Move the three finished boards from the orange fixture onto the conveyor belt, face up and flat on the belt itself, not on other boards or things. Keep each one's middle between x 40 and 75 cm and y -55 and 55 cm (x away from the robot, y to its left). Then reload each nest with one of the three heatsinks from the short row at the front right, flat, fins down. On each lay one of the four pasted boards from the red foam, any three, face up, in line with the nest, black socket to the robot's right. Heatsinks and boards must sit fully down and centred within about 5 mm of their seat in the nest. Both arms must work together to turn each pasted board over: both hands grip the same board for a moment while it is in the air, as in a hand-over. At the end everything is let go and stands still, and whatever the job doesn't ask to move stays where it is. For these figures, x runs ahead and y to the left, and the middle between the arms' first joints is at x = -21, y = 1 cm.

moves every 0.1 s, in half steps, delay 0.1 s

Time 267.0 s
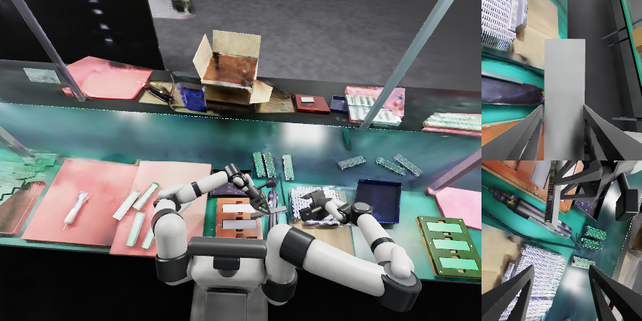C556 R567738355453580537466445576061e586651267 L531766353563559449496437422043e429717340

R507500497 L404538432541504524490
R507500497 L406536435542504523490
R507500497 L407536437543504525490
R507500497 L408534436541504524490
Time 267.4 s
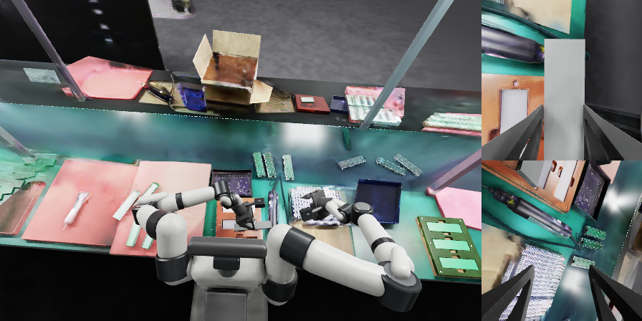C556 R567738355453580537466445576061e586651267 L513773339550581469501463407043e413714332

R506500498 L425540451531504517490
L442548466522502512490
L469552487513498505490
L487556495e501500497
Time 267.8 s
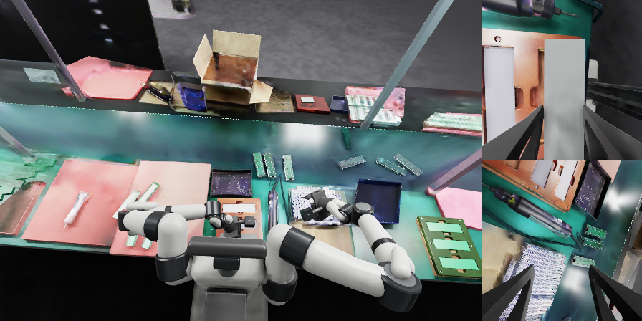C556 R568738355454580537466445577061e586651267 L501784330542589481502479402043e406712326

L503542503e510500509
L508530508
L516512513
L516510508
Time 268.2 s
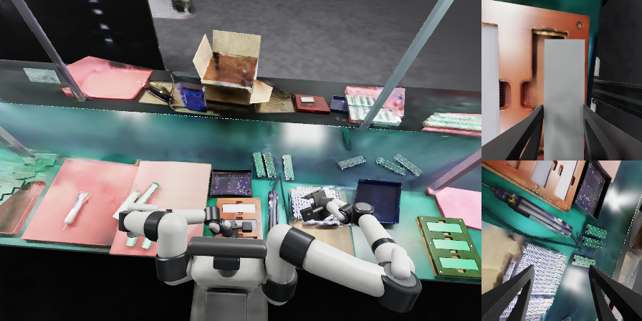C556 R568738355454580537466445577061e586651267 L501790329541589481502478403043e407713325

L509506505
L506502504
L506498504
L506498504
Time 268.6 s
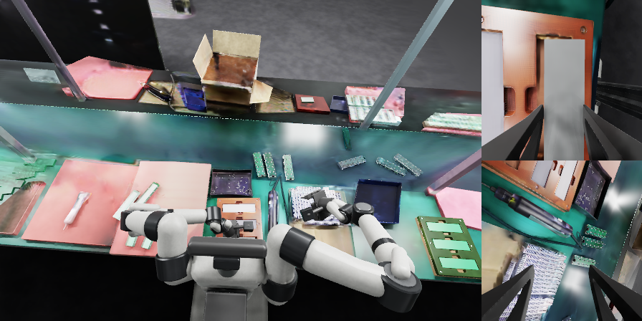C556 R568738355454580537466445577061e586651267 L501791330541589482502479402043e408713326

L505498502
L506498504
L503498503
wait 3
L504504505499500503490
L508508510
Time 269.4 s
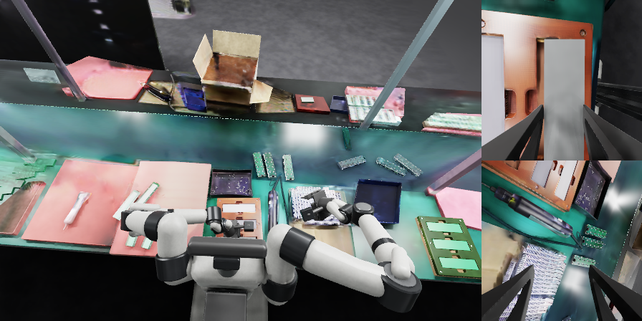C556 R568738355454580537466445577061e586651267 L502791331541589482502479402043e408714326

L510508513500500504490
L505510507
L503514501
L500514500
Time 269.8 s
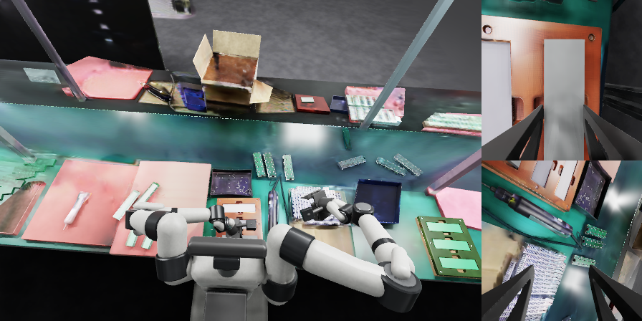C556 R568738355454580537466445577061e586651267 L504793333540590482502480402044e411716328

L498512501
L503504501
L503502503
L505502507
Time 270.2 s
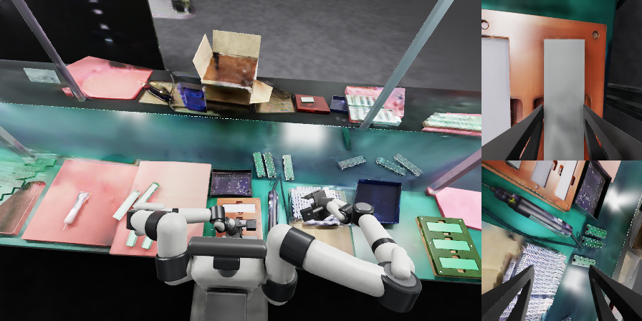C556 R568738355454580537466445577061e586651267 L504794333539590482502479402044e411716328

L504502509499500498490
L501504508507500495490
L501506508516500491490
L499508509523500493490
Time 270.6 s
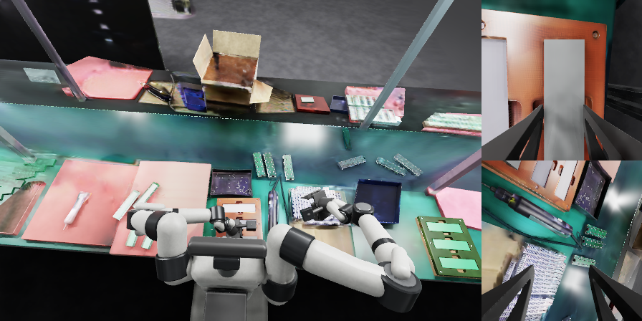C556 R568738355454580537466445577061e586651267 L504796333542589483501481402044e411717327

L496508510525498498490
L497504503523500499490
L499502503522500500490
L498504501513498499490
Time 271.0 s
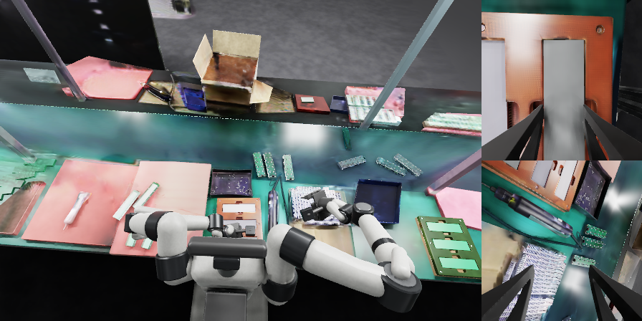C556 R568738355454580537466445577061e586651267 L504798332543590498501497400044e410718325

L498508501
L497510499
L498510501
L499504503
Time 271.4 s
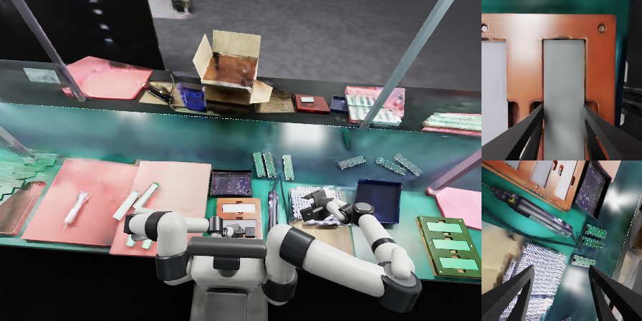C556 R568738355454580537466445577061e586651267 L504798332543590499501499400044e409719324

L500502504
hold
hold
L499500503500500500514
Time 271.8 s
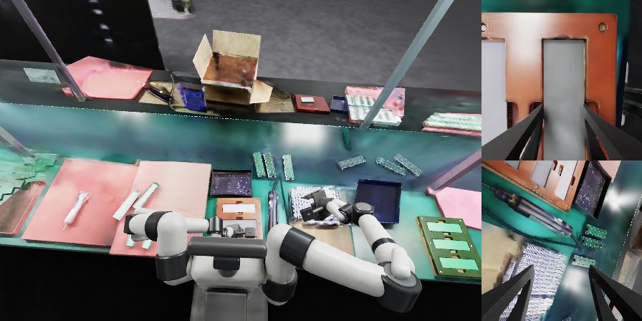C556 R568738355454580537466445577061e586651267 L504799332543590499501499400044e409719324

L499500503500500500511
L498502501500500500507
hold
hold
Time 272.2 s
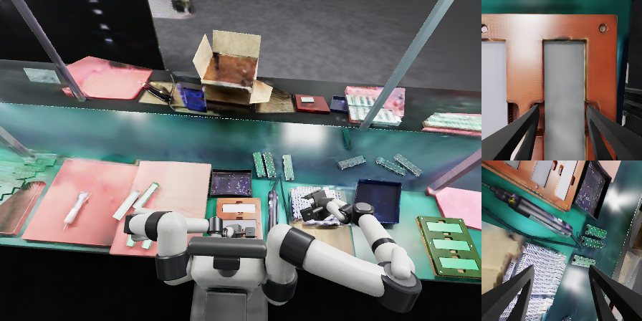C556 R568738355454580537466445577061e586651267 L504799333544590500501499400054e409718324

hold
L497486499
L499472498
L493438499
L483414505501496502500
L448424511502484504509
L419446508500474504509
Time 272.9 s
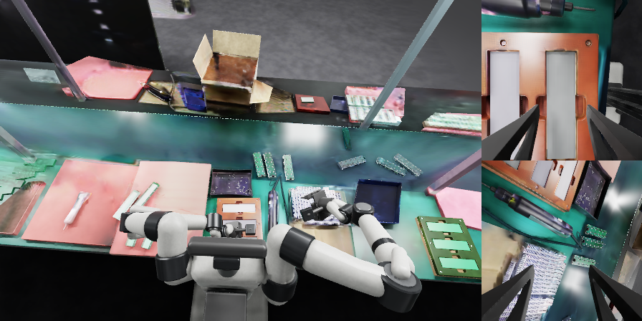C556 R568738355454580537466445577061e586651267 L500782333545589502507499400059e402709320

L382476504499464507505
L370490505498460505500
L363496499495458504500e446372418
L362494501498456505500e466364419
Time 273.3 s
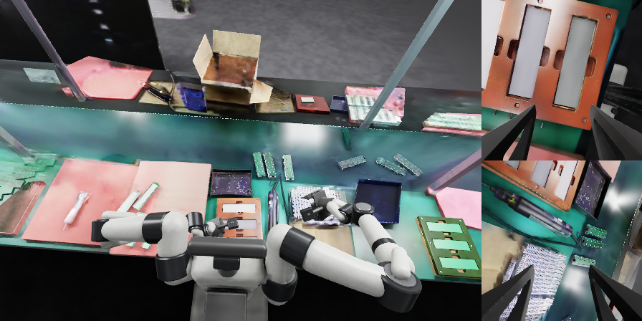C556 R568738355454580537466445577061e586651267 L480779333543590511530497405061e392693308

L360488507500456506500
L358490512500456506500
L360492502496458506500
L365492494495458504500
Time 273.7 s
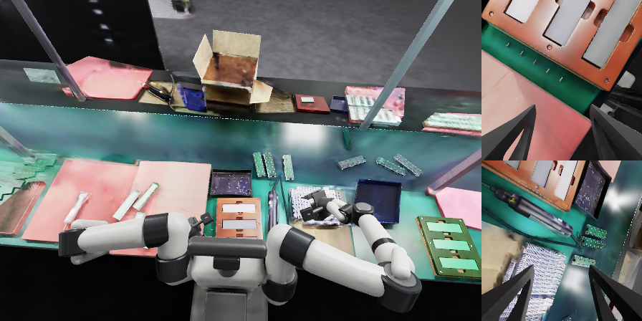C556 R568738355454580537466445577061e586651267 L454777335536590523557498418061e390671293

L367490497497456503500
L367490497495456504500
L367490499497458503500
L370488500499458503500e521466448
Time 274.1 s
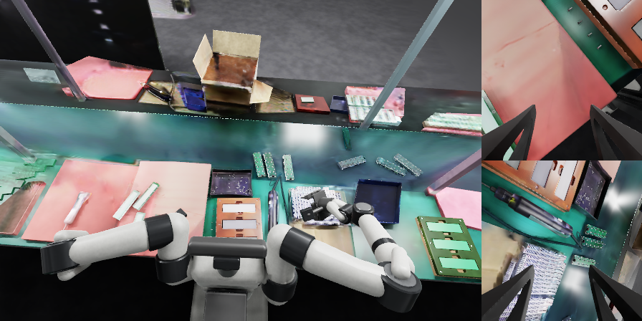C556 R568738355454580537466445577061e586651267 L428776335527591530579497439061e393659281

L369488498497458503500e517476454
L376482509502460504500
L379480516503462503500
L375486502498460501500
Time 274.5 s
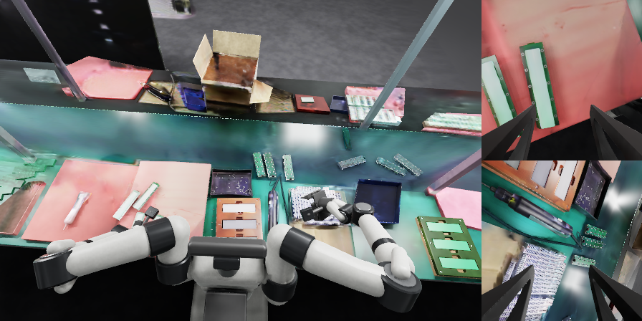C556 R568738355454580537466445577061e586651267 L402774335515592535593498464061e396654275

L378486503499462503500
L397490502501466502500
L433514500500476500500
L460536502500486500500
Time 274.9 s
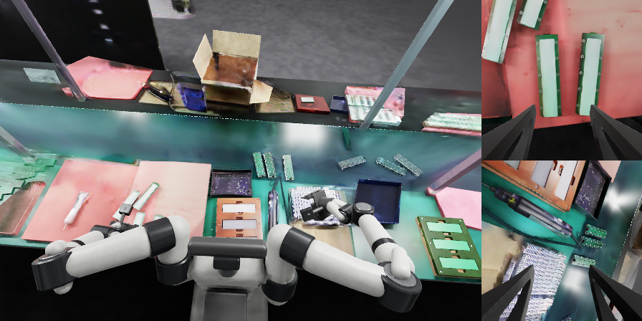C556 R568738355454580537466445577061e586651267 L379772336503592538599502488061e395655277

L493562499498496496500
L504570500
L508556499
L508540492
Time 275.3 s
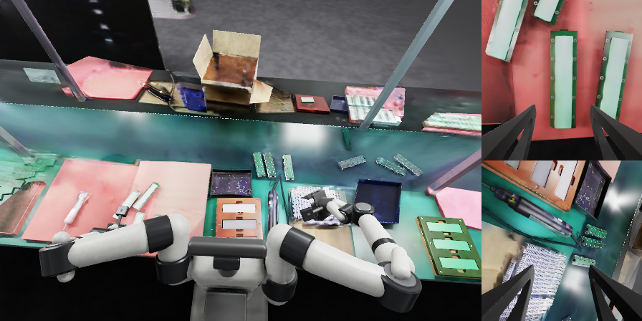C556 R568738355454580537466445577061e586651267 L378783338504592539599500489061e392660283

L504520494
L503508497
L502504495
L502502495
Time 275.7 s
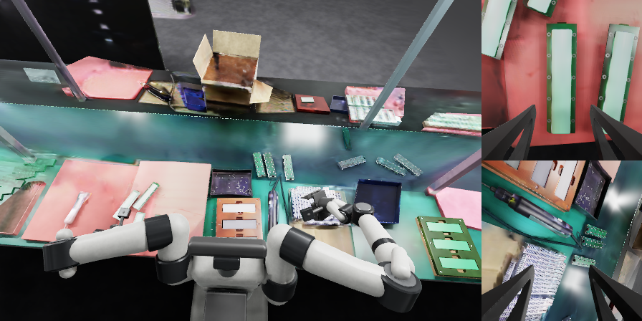C556 R568738355454580537466445577061e586651267 L378785338504592538599500489061e391662285

L502502495
L502504495
hold
hold
hold
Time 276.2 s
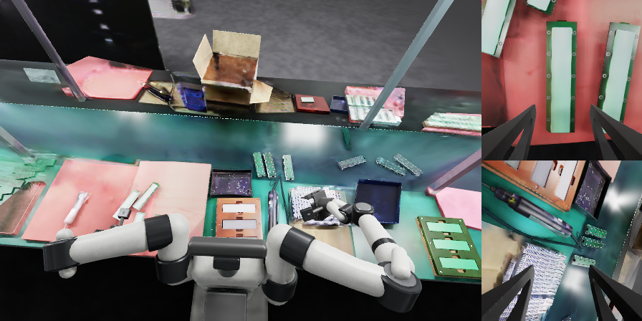C556 R568738355454580537466445577061e586651267 L378786337504592538599500489061e391663286

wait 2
L498512496
L497524493
L495546489497500503500
L498560490
L503552497
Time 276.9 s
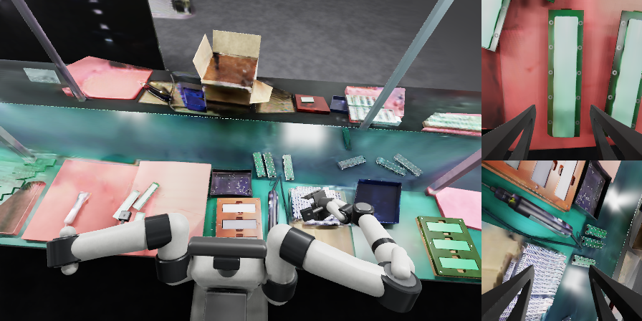C556 R568738355454580537466445577061e586651267 L377794336502593538599502490061e390667289

L504536500
L500516504
L499504503
L498498505502500499473
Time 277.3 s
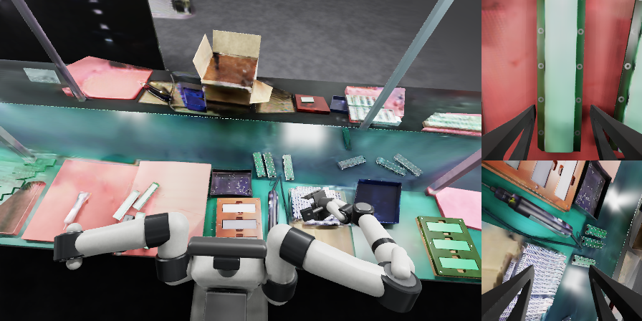C556 R568738355454580537466445577061e586651267 L378799334503593536599500489061e389672292

L495498504502500499473
L496498502500500500486
L496498502500500500492
L499498503500500500492
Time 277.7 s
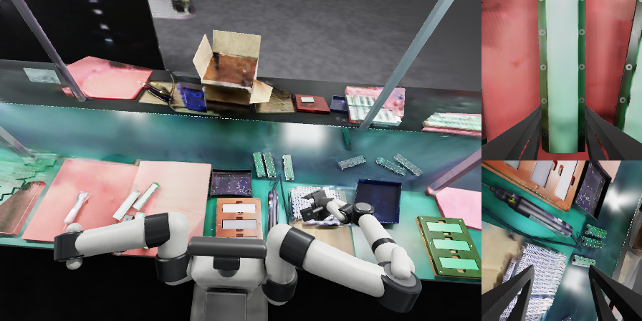C556 R568738355454580537466445577061e587651268 L378799335503593537599501490044e389670291

L497498503500500500492
R493502503501498502500 L499484503
R487502505502496504500 L499468503
R473504513503492507500 L499434498
R459506521505488511500 L504402505499502498490
R439506530509482516500 L527400517498502484490
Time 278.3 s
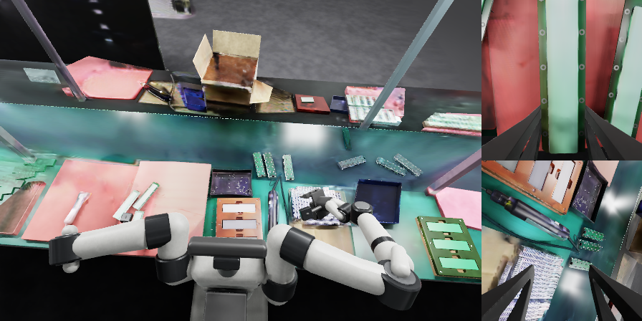C556 R564737357449577537466442574061e588653270 L379788335505593536599499489043e391665287

R429510532508478518500 L546414522491500473490
R421512535508476520500 L575438538487500460490
R420512538508476520500 L593456550489500453490
R418514537508476520500 L598470543485500450490
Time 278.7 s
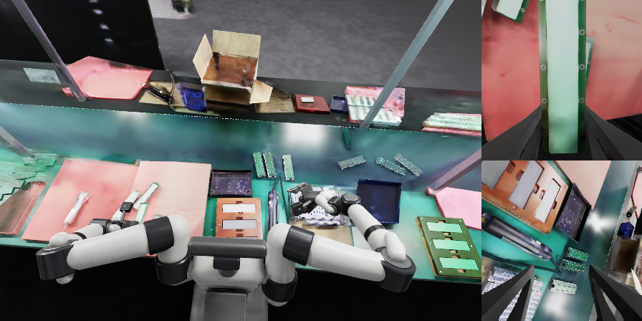C556 R549739364434568533463433564061e592660281 L392775341529592528596472492043e393658282

R418512537508476520500 L605476543483502449490
R418512537507474523500 L603472548483502449490
R418512537507474523500 L600472547483502449490
R417514535508476520500 L603474544485502448490
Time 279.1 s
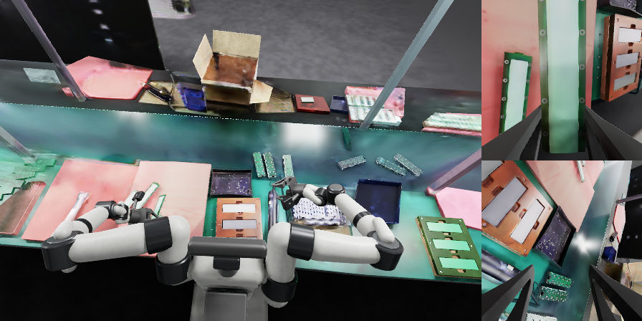C556 R534740373420555524463424553061e595671294 L413769350562577517578438497043e391663289

R414512534508476520500 L603474544485504448490
R415512536507476523500 L603476539483504449490
R415512536507476523500 L604476541483502449490
R414512532507476523500 L606474540482502447490
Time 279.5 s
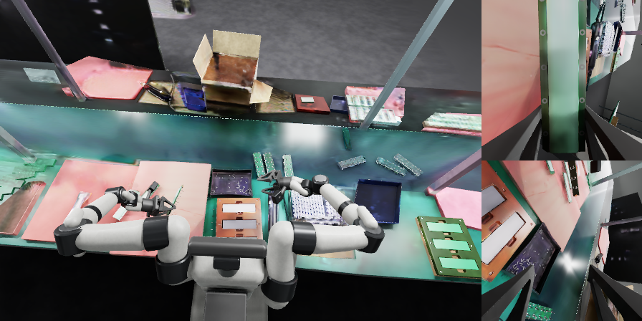C556 R517742381410541512467415541061e591688310 L435761361588547509547412505043e390674302

R414510534509476522500 L606474540482502447490
R415510531509476522500 L606474540482504447490
R415510529507476521500 L606472540482504447490
R414512517504484516500 L604472541482502447490
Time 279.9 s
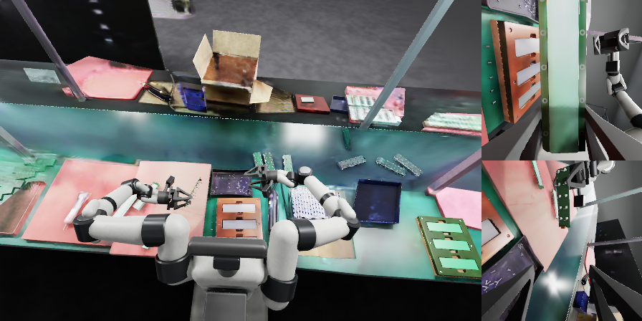C556 R502744388404528499473409531061e583702322 L455755370599513504512402516043e393688314

R414516508502492510500 L605472538482502447490
R430516499 L597474535484504450490
R444514500 L590476534485504454490
R462510498 L564482523489502468490
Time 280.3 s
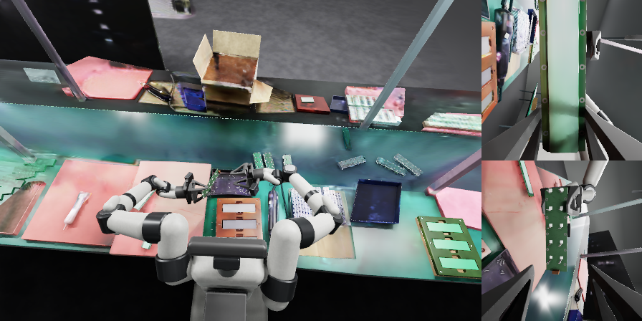C556 R490746389403524497476408530061e577708327 L471751377599484503483405526043e398700322

R474510496 L544488512492502480490
R484508494 L519492505495502489490
R490504496 L504496505
R494504496
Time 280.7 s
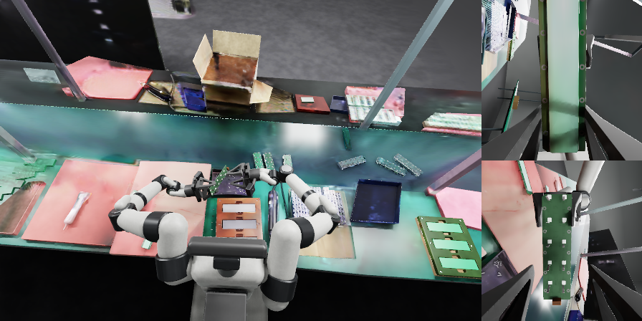C556 R488747389403525498476408530061e576709328 L476749379597474504475408529043e402706326

R494504496 L503500497
R494504496 L503500497
R495504498 L503500497
R495502498
R497502497
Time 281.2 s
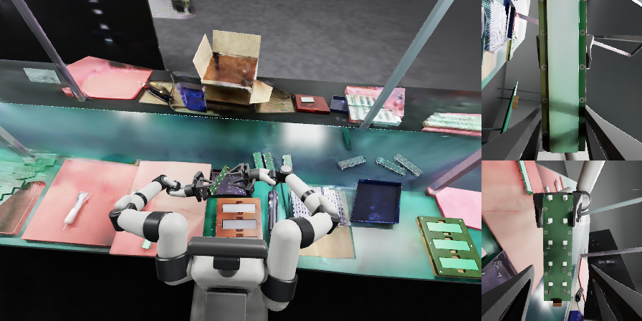C556 R488747389403525497475408530061e576710328 L476749379597474503475408529043e402706326

hold
hold
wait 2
R486506502
R472512501
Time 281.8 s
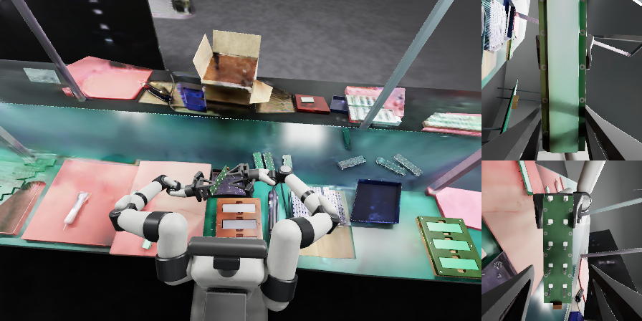C556 R487748389403525498475408530061e575711328 L476749378597474503474408530043e402706326

R452520499498498501500
R441526499
R448520500
R465514499497498499500
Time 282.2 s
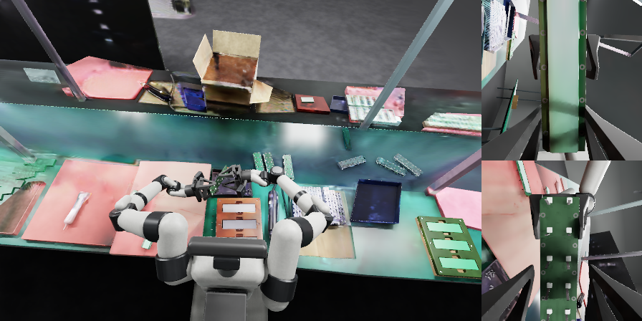C556 R476751388403524496475408530061e571714330 L476749378597474503474408530043e402706326

R488508503
R500504504
R503502503500502500473
R503502503500502500473
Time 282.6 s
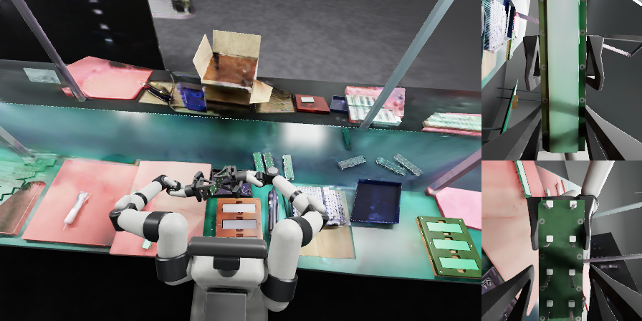C556 R474752388403525495474408530047e569715331 L476749378597474503474408530043e402706326

R503500503500500500485
R502498504500500500491
R503500503500502500491
R503502503500502500491
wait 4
L500500500500500500520
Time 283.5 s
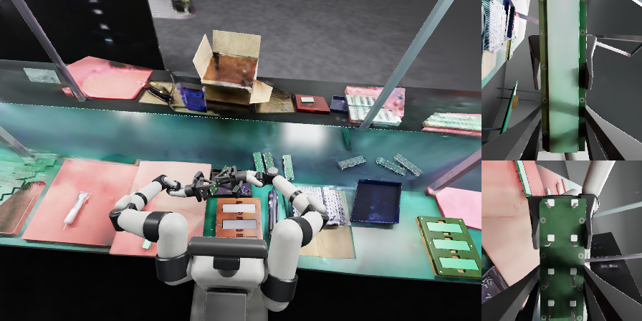C556 R474752388403525495474408530043e569715331 L476749378597474503474408529043e402706326

L500500500500500500520
L500500500500500500514
hold
hold
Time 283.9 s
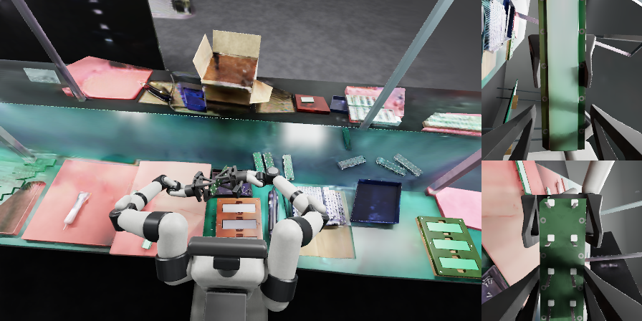C556 R474752388403525495475408530043e569715331 L476749378597474503474408530062e402706326

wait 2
L487502499
L473506498
L438516498502498504500
L410526497500498506500
R513496499 L387532495507498523500
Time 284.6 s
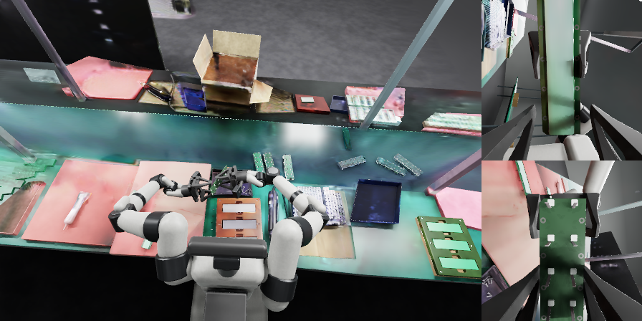C556 R474753388403525496474408530043e570715330 L464752378597477501478406527062e400705324

R526494500 L387530489515500535500
R542498491492506497490 L388520491522502543500
R549498477484510494490 L390514492526502547500
R540510455475516482490 L396506494528504547500
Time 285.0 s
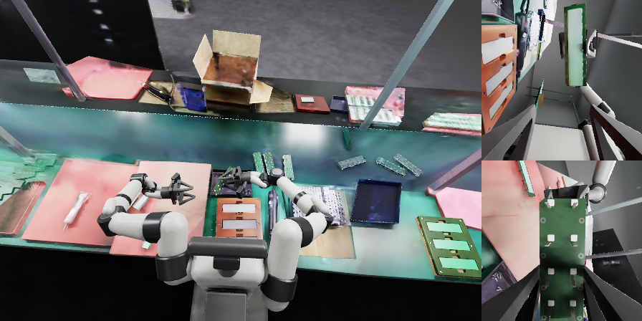C556 R481753386404527498474411537043e575711327 L445758375600502499502402517062e395699319

R530522442468522475490 L391512494527504549500
R526526428462524472490 L392518491525504550500
R529526429462526471490 L394516490525504550500
R531526429462528471490 L392514486525504550500
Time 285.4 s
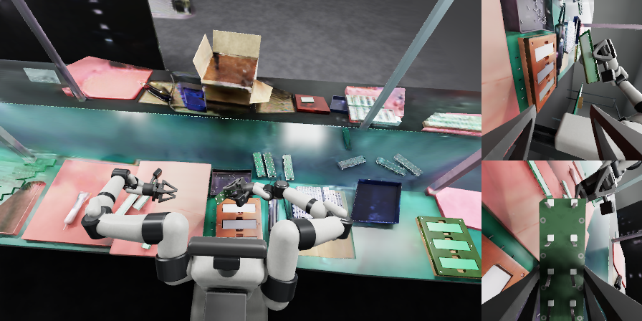C556 R485759372411546504467430563043e585700319 L424761374593536500536407498062e391688313

R526524428462528471490 L390516485525504550500
R526526426460526471490 L390516485525504548500
R526524426460526471490 L392516486525504548500
R523524425460526471490 L392516486525504548500
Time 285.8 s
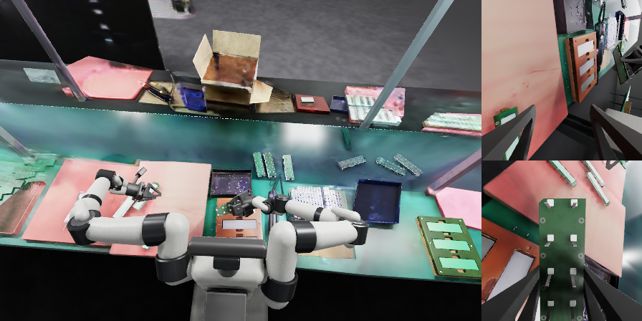C556 R490766357424565505470459586043e590690311 L403765372576565506565426481062e389678306

R523524425461526473490 L390514485525504548500
R520524424461526473490 L390512485525504550500
R520526422460526471490 L392512485523504551500
R515524427463524474490 L392510486523504549500
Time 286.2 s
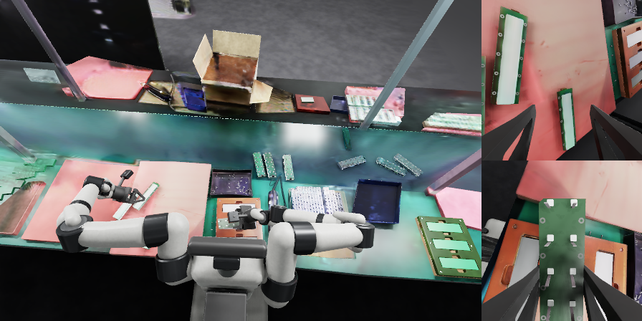C556 R496773342440580497484492598043e591687308 L381768370549585518585458468062e388671300

R512524434467522479490 L392510486524504546500
R499544451479514487490 L401512485522504543500
R487564464489506494490e479542533 L410514481519504540500
R487570475491502499490e478542531 L439536484512502528500
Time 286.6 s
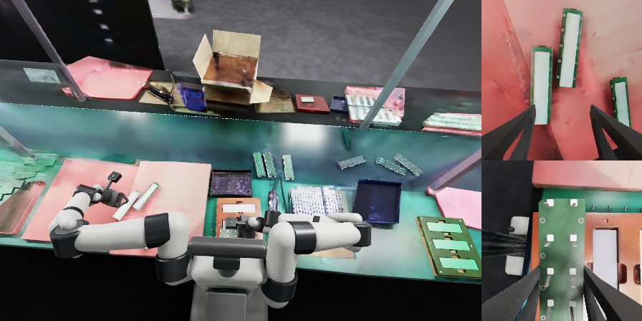C556 R497782331449586490495509600043e590690310 L362770370522592532591492460062e388669296

R497560497 L460554488507500517500
R496536506 L481566491503500507500
R500526504 L503574492
R500516506 L507556497
